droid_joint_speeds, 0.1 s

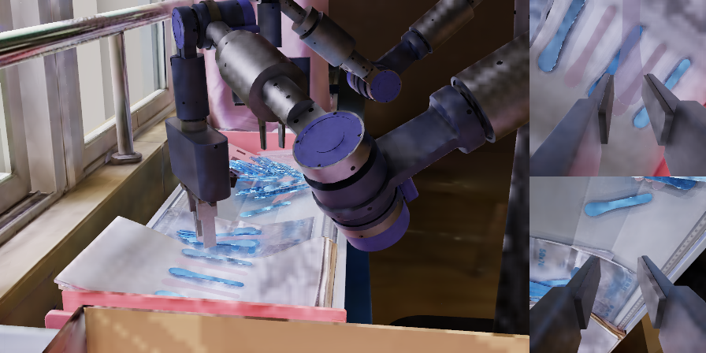R joints 141 -95 -93 -77 9 128 92, 468 -122 124, -4 9 -99, -91 -42 0, 30. L joints 35 67 -40 -82 -59 103 88, 524 258 79, -5 -7 -100, -54 84 -3, 22. Camera 316 1157 471, 12 -94 -31, -99 -13 0

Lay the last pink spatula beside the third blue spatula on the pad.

[-0.11, 0.12, 0.05, -0.29, 0.06, 0.18, -0.06, 0.67, -0.15, -0.34, 0.20, 0.30, -0.18, -0.16, 2.09, 0.81]
